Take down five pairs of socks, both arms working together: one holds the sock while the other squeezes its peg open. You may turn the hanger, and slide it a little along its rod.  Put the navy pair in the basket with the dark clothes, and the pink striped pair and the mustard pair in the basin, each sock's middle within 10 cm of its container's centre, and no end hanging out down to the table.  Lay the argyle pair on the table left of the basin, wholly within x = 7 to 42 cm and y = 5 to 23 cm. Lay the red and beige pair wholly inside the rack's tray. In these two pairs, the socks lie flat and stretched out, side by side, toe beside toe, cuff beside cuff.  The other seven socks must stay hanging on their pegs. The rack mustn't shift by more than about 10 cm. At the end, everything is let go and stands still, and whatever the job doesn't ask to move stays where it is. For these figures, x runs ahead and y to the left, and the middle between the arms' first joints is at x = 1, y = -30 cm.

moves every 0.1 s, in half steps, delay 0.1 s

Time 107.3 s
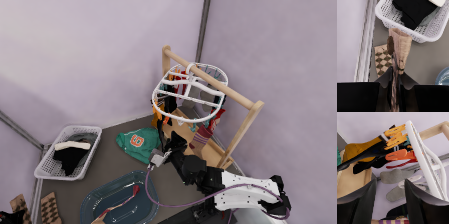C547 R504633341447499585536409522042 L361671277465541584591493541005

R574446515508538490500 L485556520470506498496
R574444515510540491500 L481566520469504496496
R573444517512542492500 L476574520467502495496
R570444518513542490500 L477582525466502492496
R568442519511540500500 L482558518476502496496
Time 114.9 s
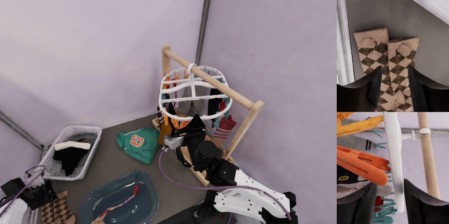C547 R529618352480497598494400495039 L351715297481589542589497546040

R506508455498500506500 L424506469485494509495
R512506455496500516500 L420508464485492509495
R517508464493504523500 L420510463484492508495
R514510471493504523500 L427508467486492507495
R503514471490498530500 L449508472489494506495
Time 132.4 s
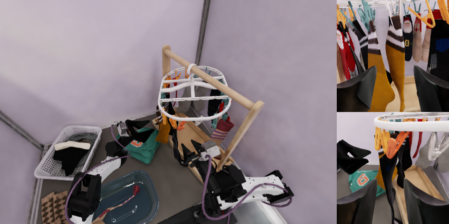C547 R523630332458482589591498542039 L482653370577448537543500410059

L581524540
L579514544496494500500
L571504547496492500500
L544504540496490500500
L522508531493490501500
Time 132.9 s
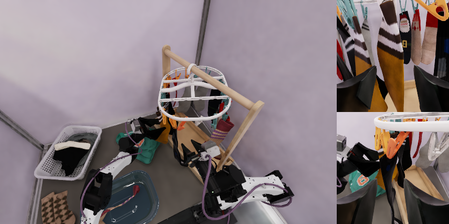C547 R523630332458482589591498542039 L497655375578448534540501408059

L503512523493490501500
L497508518494490500500
L496504514496492498460
L497502512498492499460
L499502508498494499460
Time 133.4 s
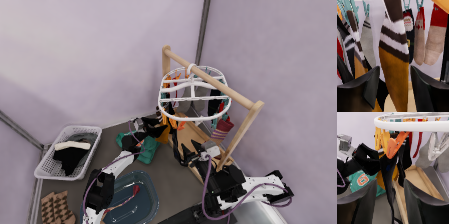C547 R523630332458482589591498542039 L498656378578449537543499410021

L498502506498496499478
L499502502498498499484
hold
L502502496
L502502496
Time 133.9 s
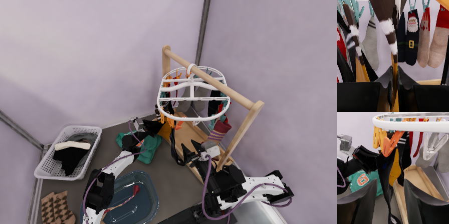C547 R523630332458482589591498542039 L498656379577449539545498411004

L502502496
L502502496
L512504477
L522504457
L535500441502500501496
L545478432506500500496
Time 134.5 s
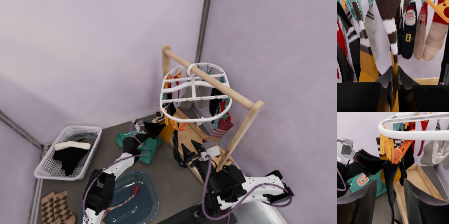C547 R523630332458482589591498542039 L501662376577452542545494411004

L549458434512498498496
L547448439514496497496
L548446446514496497496
L551448450514496497496
L555452456514496497496
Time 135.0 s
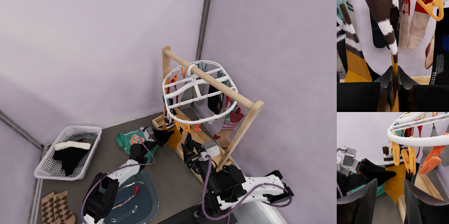C547 R523630332458482589591498542039 L512661366577452543546494411004

L560458460512496498496
R502494510507512505500 L562460470510496498496
R506488518511526509500 L565458473510496498496
R509484525518536514500 L568458483510496498496
R517476531520544519500 L569458490510496498496
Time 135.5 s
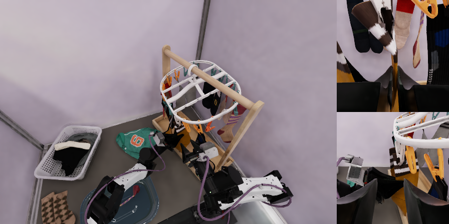C547 R520631333464477590593496537039 L525659360576451543548496412004

R530472526515534521500 L548468498507498499496
R542464528514532528500 L526490504
R547462533516530528500 L510502508
R540470538514528523509 L500504511
R520480536514518514509 L501504509
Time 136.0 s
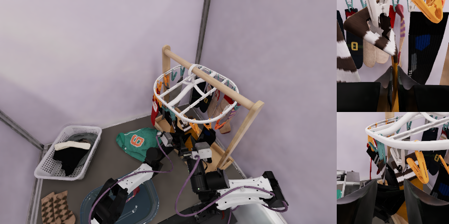C547 R523628339487468594599503514041 L531655359575449543549498413004

R512482529511508509506 L501504509
R506482522509502510500 L501504509
R499484519508500506500 L500504506
R495486517507498505500
R497486518507500503500
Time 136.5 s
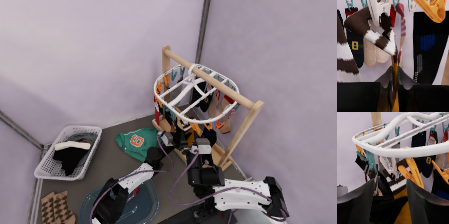C547 R525628344495464593600506507048 L531655359575449543549498413004

R495486517505500504500
R495484513505498504500
R494484508505498504500
R497480503505496504500
R499480502505498504500
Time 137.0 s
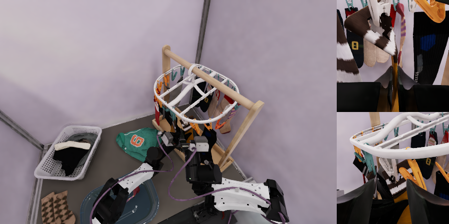C547 R525629347496464593600506507048 L531655359575449543549498413004

R502480501505498504500
R504480502505498504500
R504480500
R503484499
R503488497
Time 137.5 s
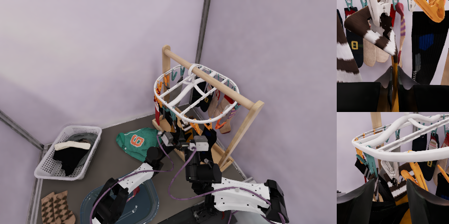C547 R524627347495462592600506508048 L532655359575450542548499412004

R505494498
R504498500
hold
hold
hold
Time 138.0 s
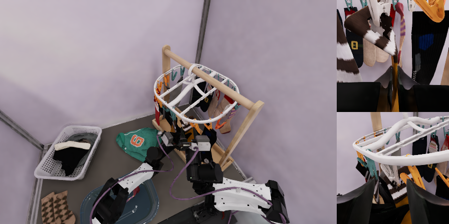C547 R525626347495461592599507508048 L532655359575450542548499412004

hold
R488506508498512499500 L500500500500510500496
R475510513498522499500 L501500498500522500496
R476512527498526499500 L502500496500534500496
R491516533496528500500 L502498494498542499496
R527504535497522507500 L505498487498544499496
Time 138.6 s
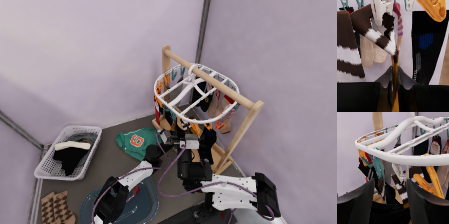C547 R516629351499462592600500501047 L530656361579449534539500408004

R543488531498516514500 L509498478498544499496
R535494525499508513500 L513496473497538501496
R515500521498502506500 L511496474497528501496
R502504520 L507492477498518499496
R496504520 L506492481498512499496
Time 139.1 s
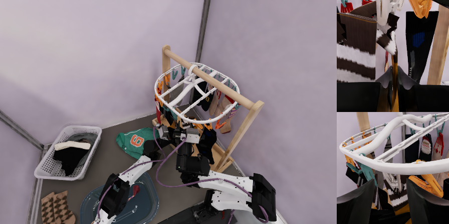C547 R523628356510462592600506492047 L531657361584450520522499403004

R496502520 L507490483499508497496
R497498518 L506488485
R497496518 L505488489
R499496513 L502488490
R498498506 L500488494
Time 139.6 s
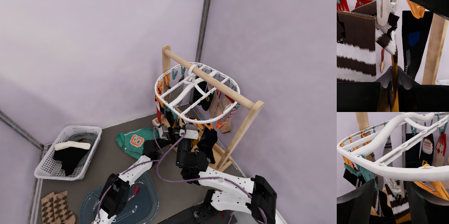C547 R523628360509463592600505492047 L531657359585450518519497402004

L500490496
L499492497
L499492497
R503496499 L501492498
R503496499 L500494500
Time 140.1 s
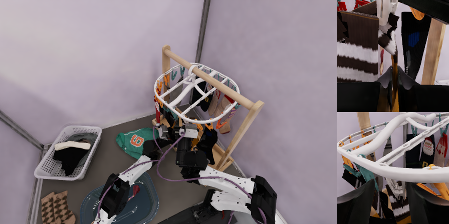C547 R522628361508463592600505493047 L531656359584449517519498402004

R503496499 L500494500
L500496500
L500496500
L500496500
L500496500
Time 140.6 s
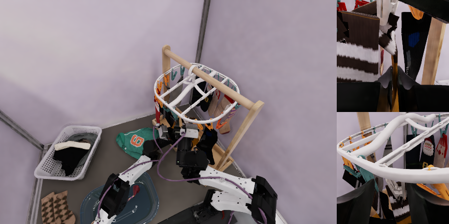C547 R522628360508463592600506494047 L531656359584449518519498402004

L500496500
L500496500
L500496500
L500496500
L500496500
L500496500
hold
hold
L500496500
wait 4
R506502500
R512502503
R510502502
R504504502
R497508503499498497464
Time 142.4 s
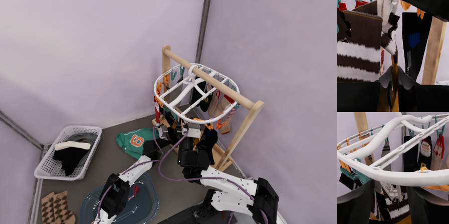C547 R524627360509462592599507493047 L531656359584449518519498402004

R495508502499498497464
R495508502499498497474
R490508502499496497495
R490508502499496497495 L501504498
R490508502499496497495 L501504498
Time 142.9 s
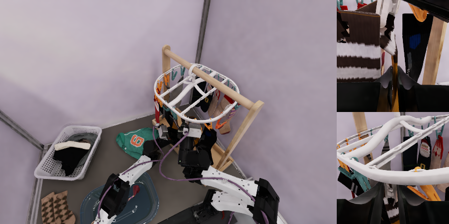C547 R525627361510462592599507492018 L531655359584448518520498402004

R490508502499496497505 L501504498
R491508501 L501504498
R493508501
R493508501
R493508501
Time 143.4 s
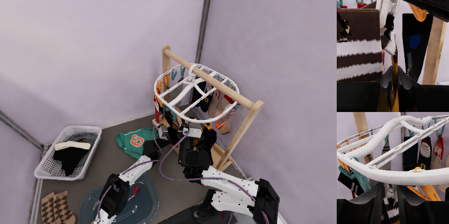C547 R525627361509462592600507493018 L531655359584448518520498402004

R493508501
R493506501 L500504500
R496506500
R496504500
hold
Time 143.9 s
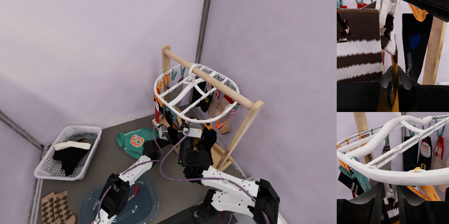C547 R525627361509462592600507493018 L531655359584448518520498402004

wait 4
R500494496 L497508501
R499488493 L497514501
R500484489 L496520500
R499478487 L494524500
R499478487 L466520492
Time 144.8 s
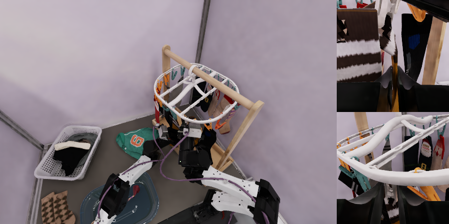C547 R525627361508462592600506494018 L531656359584448518520498402004

R502478490 L441514486
R504478491 L418506479
R505478493 L423484483
R505480493 L412454478509494493496
R505478493 L410440471512490492496
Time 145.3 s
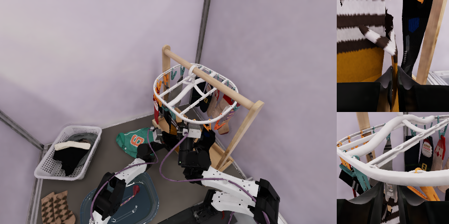C547 R524627360507463592600507495018 L520663357587454520519494402004

R507480494 L411444463509488493496
R515480491500502500500 L410438461509478495496
R524482490500498500500 L409442458507468499496
R523488492 L425452467504468500496
R523488492500494500500 L426448474506458500496
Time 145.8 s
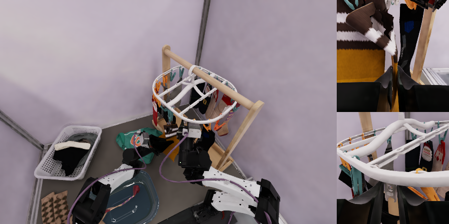C547 R524624358505462593600505497018 L506657347586458528528494404004

R523488492499490502500 L423454481501452503496
R519492497499492502500 L433480494496454505496
R513496499499494502525 L430476492496452505496
R507502505499498502525 L425476493495448507496
R507500505498500504519 L434494497491454507496
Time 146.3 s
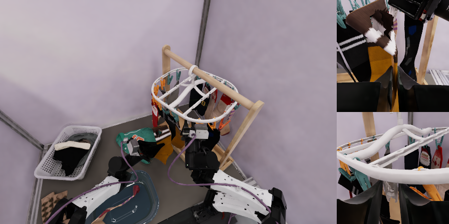C547 R526622356499462592600505503041 L495649339580461545547495412004

R507500505500502506500 L430486491492452508496
R505498504500504506500 L427482487492448510496
R503494503501504507500 L436502493490454509496
R504496480501504507500 L434494486490452509496
R508498456501504507500 L432496482489450511496
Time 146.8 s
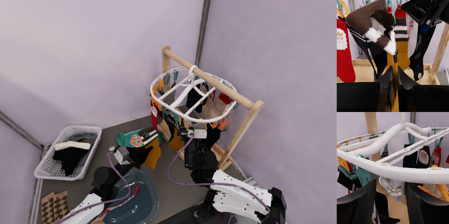C547 R524623357498462593600504504042 L483642333569466564567497426004

R516498452501506509500 L442512489486456512496
R523516455500508506500 L433504483486456512496
R529536462497512503500 L429502483486452512496
R528542470496510500500 L438516487485458511496
R522556483494506500508 L436518478485464511496
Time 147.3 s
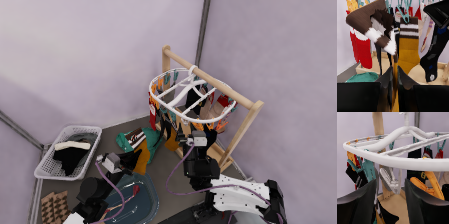C547 R522623347494460591599505509042 L471638325554474580582498443004

R526570500494504500508 L430524475484468513496
R517582507493500495506 L430534471481470514496
R507588514495494496508 L427532463482476512496
R500588522497490497508 L427534461480480511496
R489594526498484495506 L426544460478484512496
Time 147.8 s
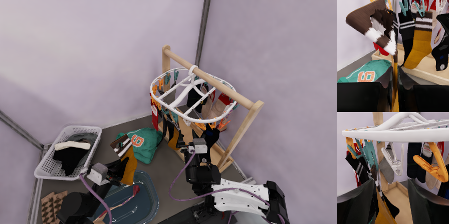C547 R525633348493461592599503509056 L459638315545481587589499454004

R483580519498484495500 L440542477479486509496
R479582519498482495508 L443548476478490510496
R480584518500480496508 L447554471478494512496
R486596522500480496506 L442556463475496513496
R489574515499484497500 L453570463479500519496
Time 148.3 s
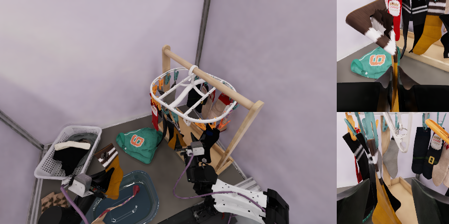C547 R522646352484462591599498517063 L447641307540491591592500460004

R491544507499488502500 L471588471478504528496
R494516500500492504500 L489586489480506526496
R503512499500498506500 L503594503481508529496
R508512501 L509596515487508531496
R510514502 L513600516490508535496
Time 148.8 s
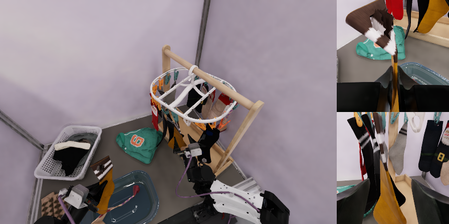C547 R520652353476462589597496524063 L441655300542507591590509458004

R510512502 L516598518494508536496
R510508502 L518590518497510538496
R510502502 L517586522497508538496
R508498501 L515584526499504539496
R506500500 L518578529502504538496
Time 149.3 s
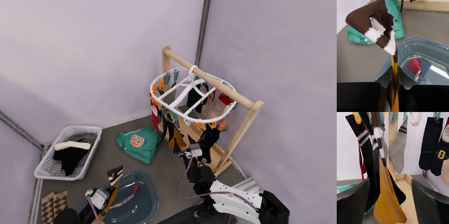C547 R520653353477462590597497524063 L445676299546526585582524448004

R504502500 L518570529502504536496
R504502500 L518566534502502536496
L522564535502500536496
L524562536501500533496
L523564533501500533496
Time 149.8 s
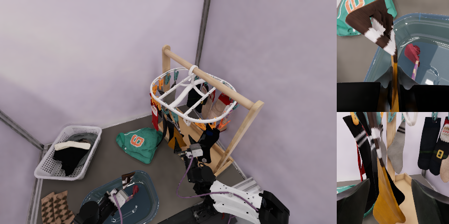C547 R521653353479462590597498522063 L450694301545543578570538439005

L520566534500498532496
L522566531498498532496
L514542528502496520496
L513530527504496517496
L512520529507496514496
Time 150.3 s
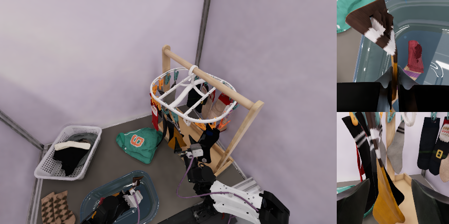C547 R521653353479462590597499522063 L453706302538556574560545434005

L517524527505498513496
L516524524504498512496
L514516523505498509496
L513508525506496507496
L515504526507496505496
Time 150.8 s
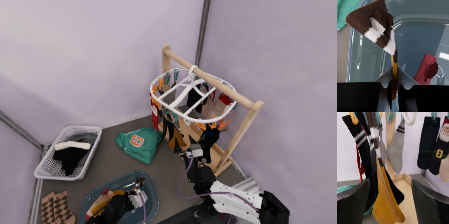C547 R521653353479462590597498522063 L454713303533562571555549432004

L515502526507496505496
L518504525507498505496
L516504524506498502496
L515502521
L515498517
